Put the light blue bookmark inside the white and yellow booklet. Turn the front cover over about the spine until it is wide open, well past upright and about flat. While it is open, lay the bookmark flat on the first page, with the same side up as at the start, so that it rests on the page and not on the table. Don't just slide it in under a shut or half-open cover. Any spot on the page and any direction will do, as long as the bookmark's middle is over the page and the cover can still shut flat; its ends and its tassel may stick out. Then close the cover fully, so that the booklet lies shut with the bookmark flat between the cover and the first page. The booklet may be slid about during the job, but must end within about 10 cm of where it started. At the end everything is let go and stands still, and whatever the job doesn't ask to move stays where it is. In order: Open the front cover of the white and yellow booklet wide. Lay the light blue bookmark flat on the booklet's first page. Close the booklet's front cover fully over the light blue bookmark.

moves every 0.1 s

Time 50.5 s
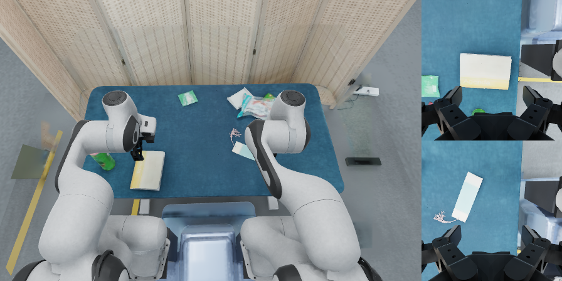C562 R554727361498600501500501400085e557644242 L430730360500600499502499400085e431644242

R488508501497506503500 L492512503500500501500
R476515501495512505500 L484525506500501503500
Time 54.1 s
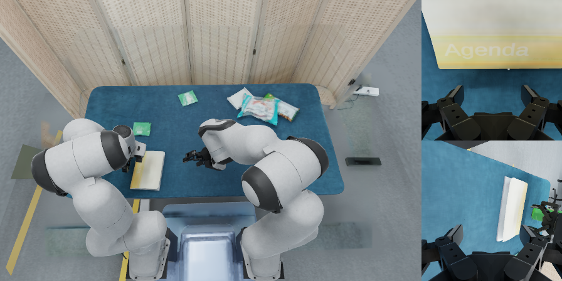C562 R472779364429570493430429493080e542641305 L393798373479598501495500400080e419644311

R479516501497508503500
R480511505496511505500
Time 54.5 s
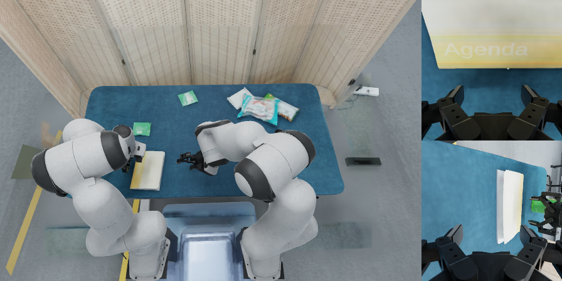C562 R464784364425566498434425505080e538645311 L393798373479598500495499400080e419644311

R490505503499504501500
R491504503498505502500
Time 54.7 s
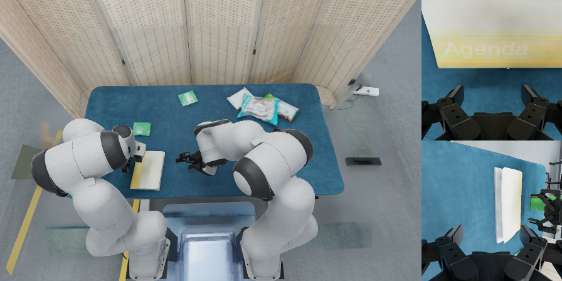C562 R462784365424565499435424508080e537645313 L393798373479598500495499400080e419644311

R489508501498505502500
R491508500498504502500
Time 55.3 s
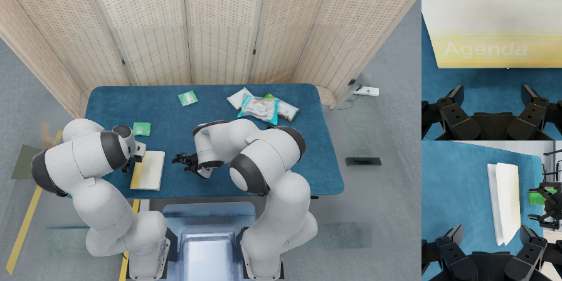C562 R457787365422562503439423516080e535648316 L393798373479598500495499400080e419644311

R495504501
R497502500
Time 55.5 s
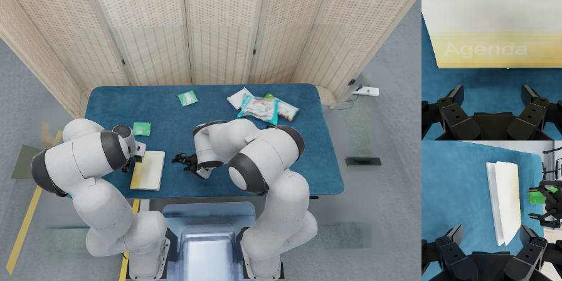C562 R457788364422562504439422517080e534648317 L393798373479598500495499400080e419644311

R498501501
hold
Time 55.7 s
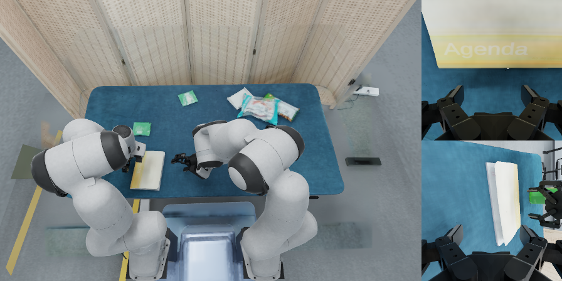C562 R457788365422562504439423517080e534648317 L393798373479598500495499400080e419644311

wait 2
L500503500
L500506500
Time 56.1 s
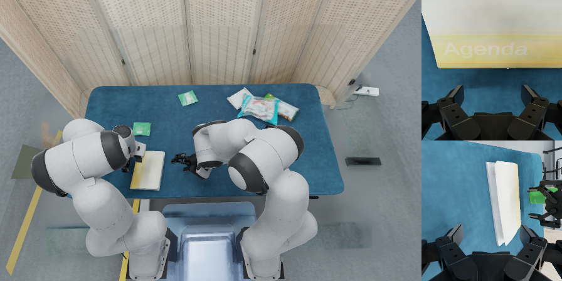C562 R456788365422562504439423517080e534649317 L393798372479598500495499400080e419644311

L501507500
L501508501
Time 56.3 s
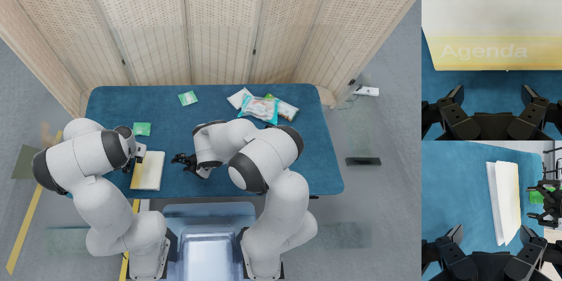C562 R456788365422562504439423517080e534649317 L393799372479598500495499400080e419645313

L500508501501499500500
L500508501
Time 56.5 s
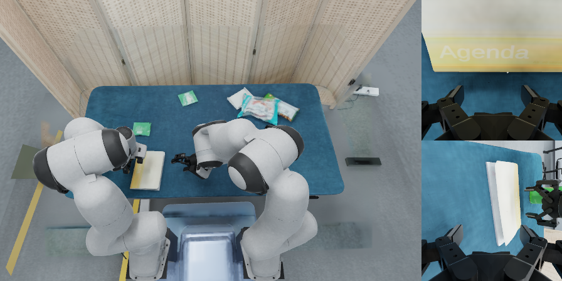C562 R456788365422562504439423517080e534649317 L393800372479598501496500400080e419645314

L500508501
L500507502
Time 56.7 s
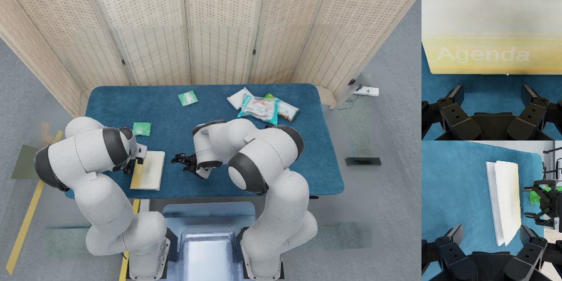C562 R456788365422562504439423517080e534649317 L393802372479598501496500400080e418646315

L499508502
L499509501
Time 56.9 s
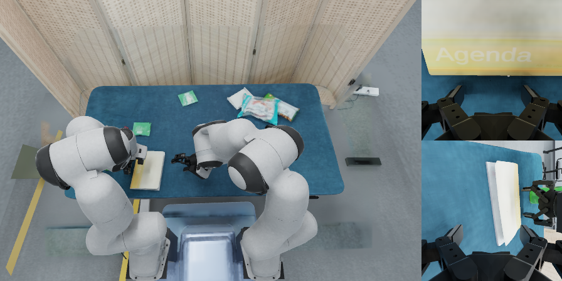C562 R456788365422562504439423517080e534649317 L393803372479598501496500400080e418647317

L500508501
L500507502
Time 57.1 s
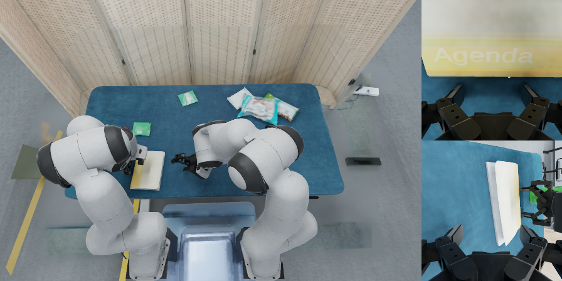C562 R456788365422562504439423517080e534649317 L393804372479598501496500400080e418647318

L500509501
L500500500
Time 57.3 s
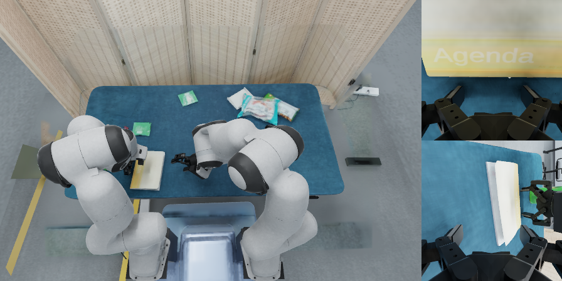C562 R456788365422562504439423517080e534649317 L393804372478598501496500400080e418647318

L500500500
hold
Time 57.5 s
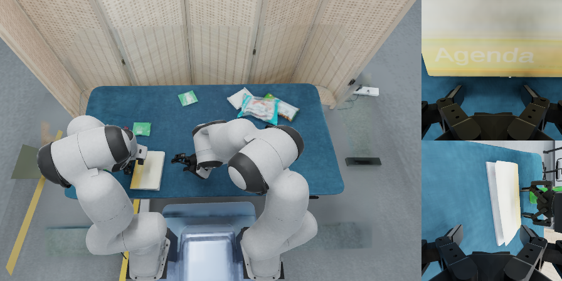C562 R456788365422562504439423517080e534649317 L393804372479598501496500400080e418647318

hold
L504500500
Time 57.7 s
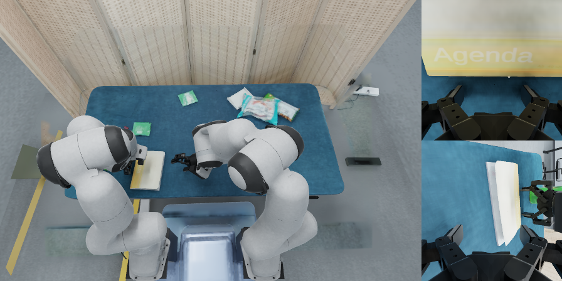C562 R456788365422562504439423517080e534649317 L393804372479598501496500400080e418647317

L508499500
L514499501500501499500
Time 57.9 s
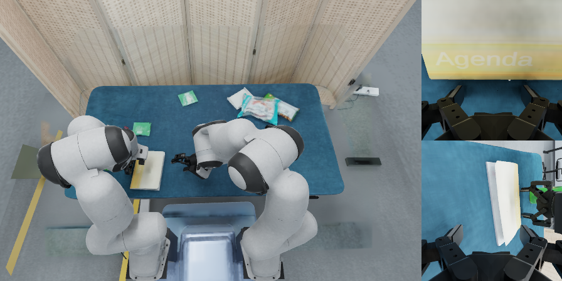C562 R456788365422562504439423517080e534649317 L395804372479598501495500400080e419647317

L517499501500502499500
L520499504500504497500
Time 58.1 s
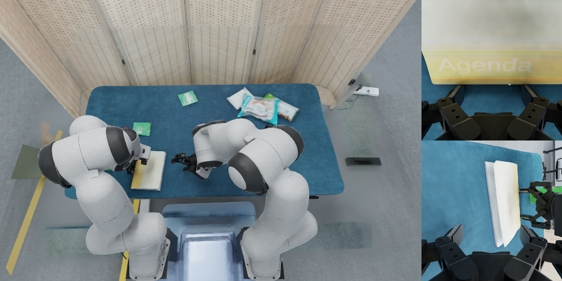C562 R456788365422562504439423517080e534649317 L399803373480598502493500400080e420647317

L523500506499505495500
L527501508499506493500
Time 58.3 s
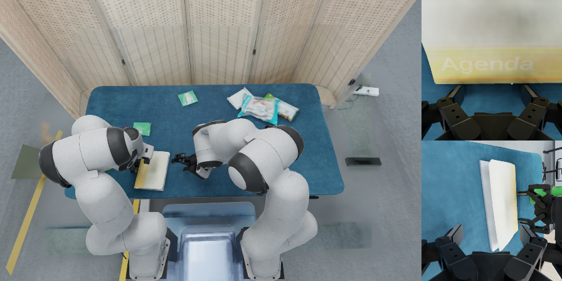C562 R456788365422562504439423517080e534649317 L404803375484599502489500401080e420647317

L529501509499507493500
L531501509499508492500
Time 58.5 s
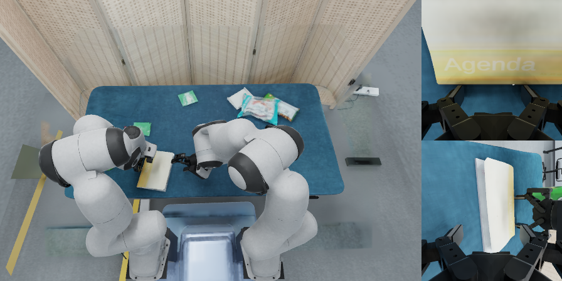C562 R456788365422562504439423517080e534649317 L410803377489599502483501401080e419647317

L531501509498507492500
L525502508498506493500
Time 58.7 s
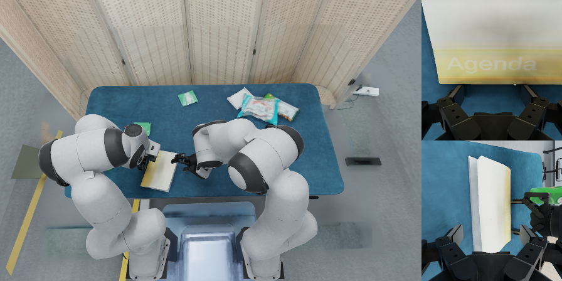C562 R456788365422562504439423517080e534649317 L416803378494600502478500402080e419647317

L522502508498505495500
L516502505499504496500
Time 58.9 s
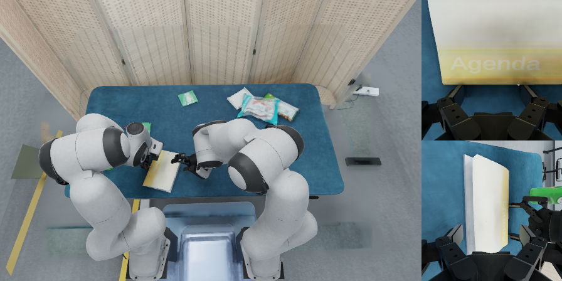C562 R456788365422562504439423517080e534649317 L420804380497600501475500403080e418647318

L510501503499502497500
L499486503499501497500
